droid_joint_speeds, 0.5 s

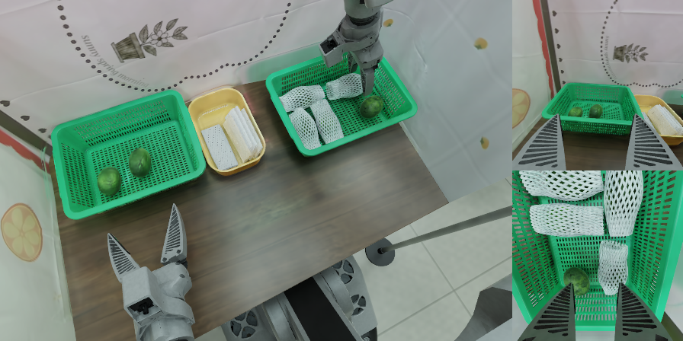R joints 66 -39 -147 -93 38 -42 55, 490 -386 107, -9 -27 -96, 99 -13 -6, 76. L joints 128 -3 -8 -164 -6 18 -7, 338 249 216, 93 -2 -37, -1 -100 3, 119. Camera 134 108 827, 32 -16 -93, -44 -90 0

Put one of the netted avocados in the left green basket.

[-0.06, 0.04, 0.06, 0.16, 0.03, 0.00, 0.00, 0.36, 0.00, 0.00, 0.00, 0.00, 0.00, 0.00, 0.00, 0.01]
